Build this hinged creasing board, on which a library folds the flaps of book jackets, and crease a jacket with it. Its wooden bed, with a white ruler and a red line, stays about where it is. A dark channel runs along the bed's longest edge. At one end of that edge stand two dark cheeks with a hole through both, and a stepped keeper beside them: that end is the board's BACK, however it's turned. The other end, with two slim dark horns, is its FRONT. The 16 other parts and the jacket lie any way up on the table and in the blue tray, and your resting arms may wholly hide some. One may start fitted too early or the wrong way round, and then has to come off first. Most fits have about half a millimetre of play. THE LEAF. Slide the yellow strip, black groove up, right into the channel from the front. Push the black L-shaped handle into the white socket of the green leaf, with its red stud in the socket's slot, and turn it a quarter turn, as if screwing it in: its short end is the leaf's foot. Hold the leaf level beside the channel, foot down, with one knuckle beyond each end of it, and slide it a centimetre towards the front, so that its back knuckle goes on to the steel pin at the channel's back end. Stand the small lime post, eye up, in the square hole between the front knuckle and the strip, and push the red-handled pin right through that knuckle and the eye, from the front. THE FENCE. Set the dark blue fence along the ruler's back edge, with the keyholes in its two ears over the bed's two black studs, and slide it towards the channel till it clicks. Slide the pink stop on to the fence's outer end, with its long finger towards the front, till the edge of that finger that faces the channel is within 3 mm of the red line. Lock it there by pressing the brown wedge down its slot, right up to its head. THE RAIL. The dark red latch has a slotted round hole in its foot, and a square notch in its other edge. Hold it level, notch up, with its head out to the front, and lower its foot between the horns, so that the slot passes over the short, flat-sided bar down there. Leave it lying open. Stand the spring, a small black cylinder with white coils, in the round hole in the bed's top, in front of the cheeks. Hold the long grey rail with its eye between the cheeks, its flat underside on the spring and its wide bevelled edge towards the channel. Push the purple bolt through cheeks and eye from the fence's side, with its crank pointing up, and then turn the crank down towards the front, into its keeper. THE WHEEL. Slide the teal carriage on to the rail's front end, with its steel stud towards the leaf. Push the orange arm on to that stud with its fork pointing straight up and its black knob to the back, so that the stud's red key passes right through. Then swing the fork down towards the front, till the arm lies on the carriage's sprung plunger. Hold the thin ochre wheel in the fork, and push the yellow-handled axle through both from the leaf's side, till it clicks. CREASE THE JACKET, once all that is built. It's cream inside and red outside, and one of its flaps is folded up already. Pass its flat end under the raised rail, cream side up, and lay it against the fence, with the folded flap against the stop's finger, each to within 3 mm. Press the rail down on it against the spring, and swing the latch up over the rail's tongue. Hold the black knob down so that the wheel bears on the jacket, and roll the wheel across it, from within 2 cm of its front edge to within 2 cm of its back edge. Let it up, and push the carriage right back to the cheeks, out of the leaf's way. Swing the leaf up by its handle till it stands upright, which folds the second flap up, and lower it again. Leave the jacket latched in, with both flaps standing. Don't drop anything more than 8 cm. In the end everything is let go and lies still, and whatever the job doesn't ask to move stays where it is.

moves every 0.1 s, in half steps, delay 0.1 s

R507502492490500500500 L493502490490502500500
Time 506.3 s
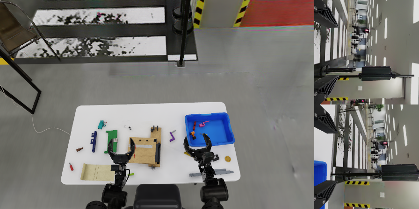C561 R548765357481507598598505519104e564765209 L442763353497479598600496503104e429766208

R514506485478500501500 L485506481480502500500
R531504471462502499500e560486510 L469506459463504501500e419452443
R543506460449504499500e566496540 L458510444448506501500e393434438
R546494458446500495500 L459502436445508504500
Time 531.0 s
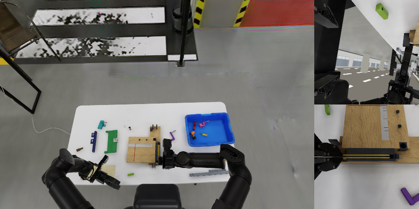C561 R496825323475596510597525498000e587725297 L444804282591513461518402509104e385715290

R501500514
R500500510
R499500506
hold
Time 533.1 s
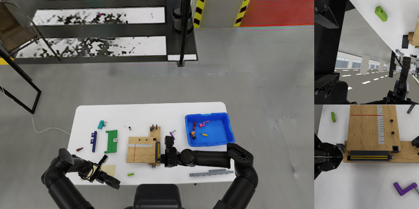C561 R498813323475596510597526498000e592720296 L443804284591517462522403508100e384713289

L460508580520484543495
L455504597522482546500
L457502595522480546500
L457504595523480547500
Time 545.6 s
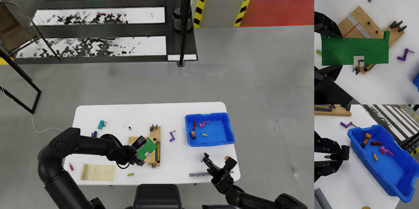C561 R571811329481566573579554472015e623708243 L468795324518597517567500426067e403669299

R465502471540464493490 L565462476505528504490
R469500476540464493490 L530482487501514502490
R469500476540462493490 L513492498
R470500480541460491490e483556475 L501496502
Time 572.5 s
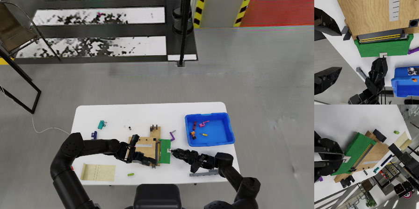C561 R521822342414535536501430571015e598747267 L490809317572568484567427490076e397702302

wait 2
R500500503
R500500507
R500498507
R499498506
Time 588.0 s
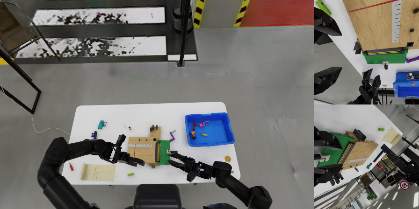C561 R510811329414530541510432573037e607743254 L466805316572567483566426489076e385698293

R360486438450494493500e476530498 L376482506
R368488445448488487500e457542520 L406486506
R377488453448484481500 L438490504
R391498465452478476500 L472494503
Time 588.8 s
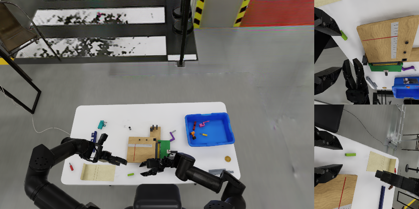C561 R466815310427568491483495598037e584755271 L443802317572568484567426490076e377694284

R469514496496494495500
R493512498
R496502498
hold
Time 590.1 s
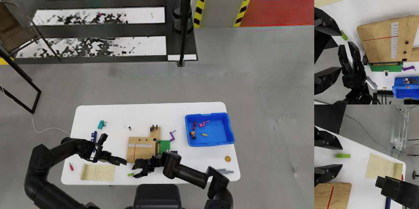C561 R454825308431571485479500598037e569759277 L443802316572568484567427490076e377694284

R488512494
R488512494
R488512494
R488512494
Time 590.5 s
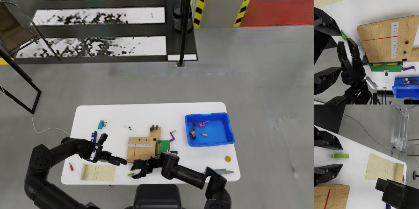C561 R452828308431571485479500598037e567760277 L443802316572568484567427490076e377694284

R494508495
R496504495
hold
hold
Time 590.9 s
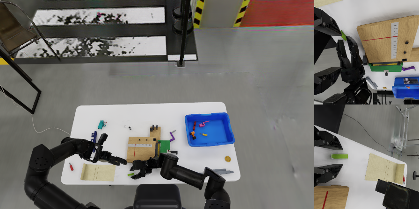C561 R451829307431571485479500598037e566760277 L443802316572568484567427490076e377694284

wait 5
R500500500500500500463
R500500500500500500463
R500500500500500500472
R500500500500500500490
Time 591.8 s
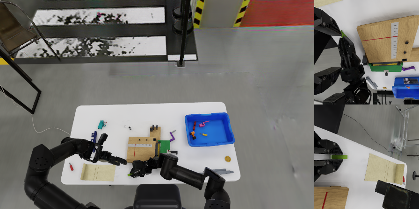C561 R451829307431571485479500598011e566761276 L443802316572568484567427490076e377694283

R500500500500500500490
R500500500500500500490
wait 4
R500490500 L506488508503492500462
R500478500 L512474516504482499462
R506454511498500507490 L527444529510462497469
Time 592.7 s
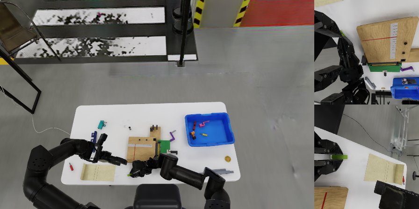C561 R450828306431571485478500598011e566760276 L443800317572568488568427492060e375694280

R515434526496500515490 L539424541513446498487
R535420556493502530490 L545410543515442496500
R548416574488502544490 L547408545516442495500
R565424592485506549490 L548430537514456495500
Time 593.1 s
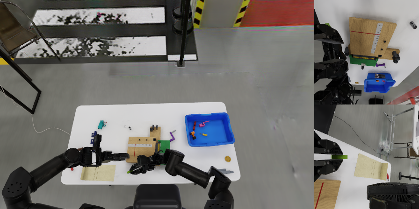C561 R453814311420556480476501597011e571759276 L449787326569569521568428511039e365697260

R565424589483506550490 L547456529509470496500
R563426590483506548490 L532486519504484499500
R559424588485504549490 L522508506
R542442569489504538490 L510512500
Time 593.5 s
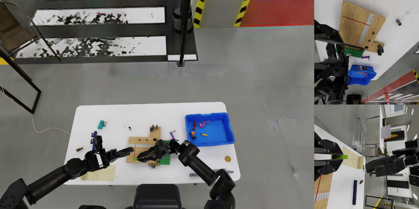C561 R465797326405521475476505597011e573758276 L457780332565566539564425519039e363701250

R530462553493506523490 L503506498
R515478526496502511490
R506490515
R500494507
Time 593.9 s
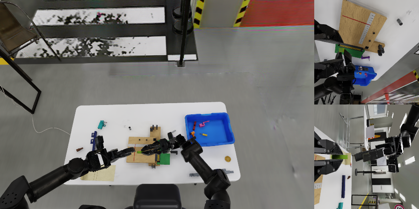C561 R470791334403505476477507597011e568759278 L457781332565566538564426520039e363700253

R501494504
R501494504
R501494504
R501496504
hold
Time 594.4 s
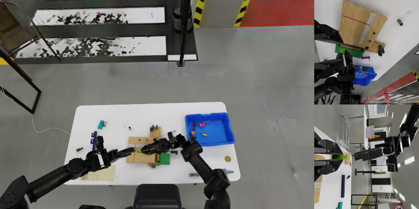C561 R470790334403505477477506597011e567759279 L457781332565566538564426520039e364700253

hold
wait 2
L510512507
L518522511500500497500
L518522507
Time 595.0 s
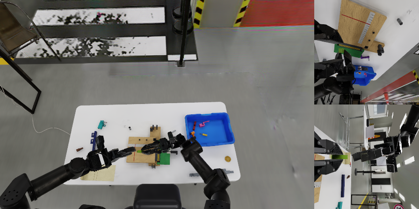C561 R470790335403505477477506597011e567759279 L459782333565565539563425520039e364699256

L511522504
L512516506
L511512504
L510508507
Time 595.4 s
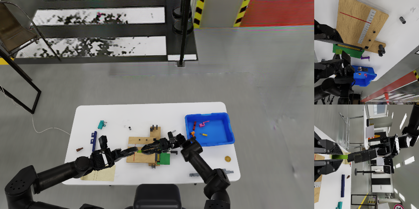C561 R470790335403505477477506597011e567759279 L462786334566565538563425520039e366696263

L509508508
L510508507
L509508506
L506504505
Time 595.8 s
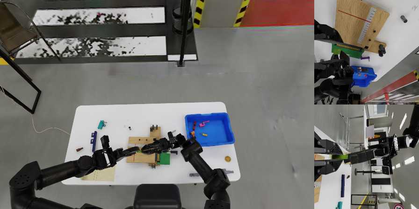C561 R470790335403505477477506597011e567759279 L463788335566565538563425520039e368696267

hold
hold
hold
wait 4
L500500500500500500461
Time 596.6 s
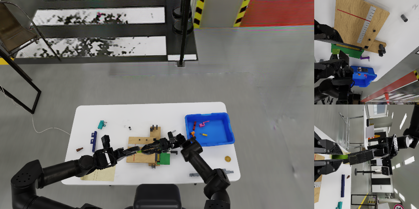C561 R470790335403505477477506597011e567759279 L464788336566565538563425520039e368695268

L500500500500500500461
L500500500500500500472
L500500500500500500487
L500500500500500500487
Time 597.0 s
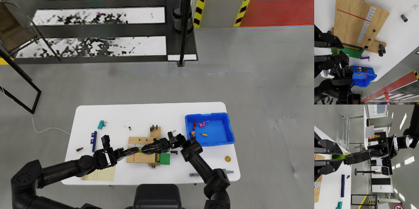C561 R470790335403505477477506597011e567759279 L464788336566565538563425520013e368695268

L500500500500500500487
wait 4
R499500498500500500514
R499500498500500500510
R502500499500500500508
hold
hold
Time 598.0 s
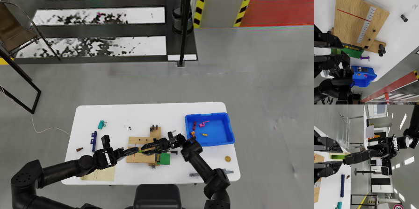C561 R470790335403505476477506597020e567758279 L464788336566565538563425520013e368695268

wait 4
R508500501
R516498505
R532498509
R538498511
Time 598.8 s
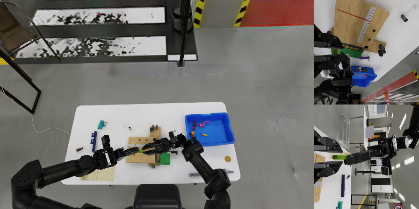C561 R472790335403505476477506597020e569758279 L464788336566565538563425520013e368695268

R545498513
R546496515
R528496511
R509498508
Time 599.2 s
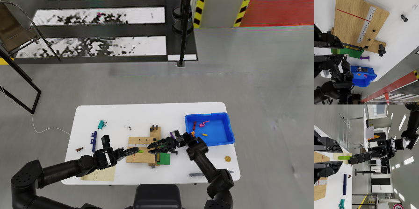C561 R481790337403505476477507597020e571757279 L464788336566565538563425520013e368695268

hold
hold
hold
hold
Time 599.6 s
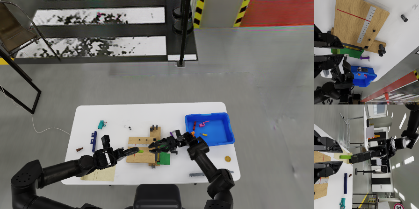C561 R481790337403505477477506597020e572757279 L464788336566565538563425520013e368695268

hold
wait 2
R512508486493506498500 L507486480499502506490
R524518472488510494500 L514474462500504510490
R551540441478520487500 L541452431501510524490
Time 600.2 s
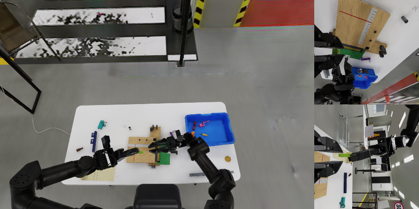C561 R482790336402506479480509598020e575757276 L464787333564567537565427520013e368695268

R566552422470528483500 L557442409500514540490
R579562402463530481500 L582460423501520547490
R575560400461532482500 L589494448500522553490
R575560398463532481500 L590530470498526557490
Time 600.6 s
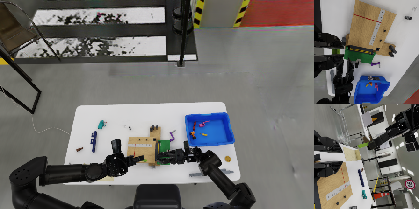C561 R495800324401514498503531595020e595753257 L475781320542585532586451515013e375689277

R575560398463530481500 L591548484498526557490
R575558400463530481500 L579574525500520550490
R573558402463530481500 L570594552500518543490e659562580
R555544420472520486500e534448449 L542596559499510531490e598582543
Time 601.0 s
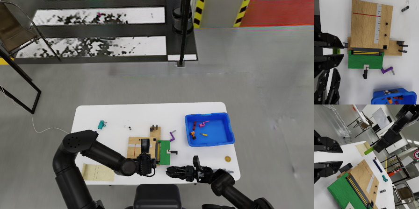C561 R511811306406529517530551581020e610741241 L490793320511596527599489500013e410685308

R536530442480514490500e519466465 L532588546498504517490
R519514475489508496500 L513562523498500507490
R508506487 L502538506e500544500
L496518501e488532497
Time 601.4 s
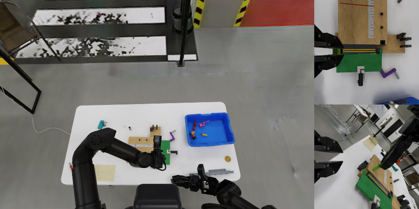C561 R517816297409537521540558571020e614735235 L495807328501597526600500497013e424696313

L499508496
hold
hold
hold
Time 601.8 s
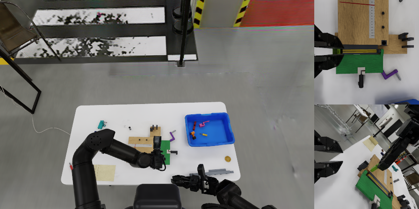C561 R517816297409537521540558571020e614735235 L495809328501597525600500497013e423700313

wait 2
L498506501
L498512501500500497490
L498510501
L496510501
L497510502e489522496
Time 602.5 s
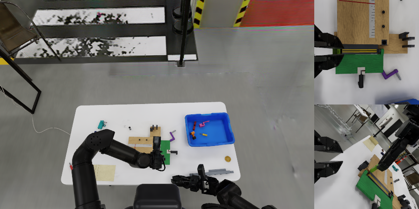C561 R517816297409537520540558571020e614734235 L495810328502597526600498497013e422701313

L496508501e489520496
L499504498
hold
hold
